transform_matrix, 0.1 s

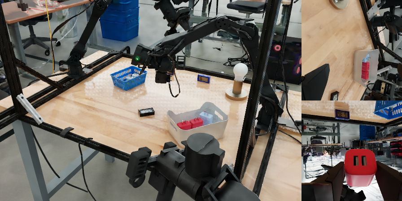R 6 -12 192, 84 44 -34, -45 89 3, 34. L 171 -40 246, -33 -71 -63, -35 -53 77, 79. Camera -984 -504 647, 76 41 -50, 48 -88 0
right matrix: -0.314 -0.452 0.835 0.006 -0.122 0.891 0.436 -0.012 -0.942 0.035 -0.335 0.192; gripper: 0.034
left matrix: 0.877 -0.353 -0.325 0.171 -0.474 -0.526 -0.707 -0.040 0.079 0.774 -0.628 0.246; gripper: 0.079

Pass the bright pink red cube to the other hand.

right matrix: -0.166 -0.522 0.836 -0.029 -0.242 0.844 0.479 -0.004 -0.956 -0.123 -0.266 0.191; gripper: 0.019
left matrix: 0.878 -0.352 -0.325 0.171 -0.472 -0.527 -0.707 -0.040 0.078 0.774 -0.628 0.246; gripper: 0.080
